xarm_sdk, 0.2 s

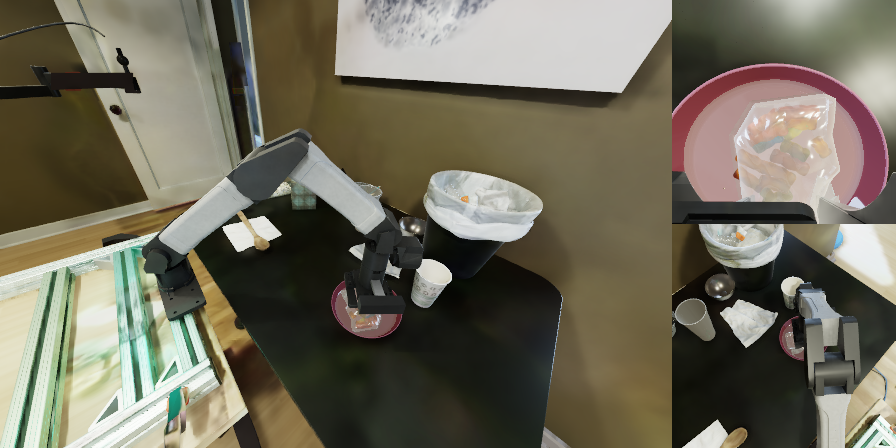R 366 -252 19, -8 -5 -100, -80 59 3, 57. Camera 34 -481 514, 57 60 -56, 76 -65 6
arm.set_servo_cartesian([366.0, -251.6, 19.2, 178.0, -5.0, -126.4])
arm.set_gripper_position(649)

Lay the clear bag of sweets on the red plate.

arm.set_servo_cartesian([370.4, -253.8, 22.0, 178.9, -5.1, -126.0])
arm.set_gripper_position(533)
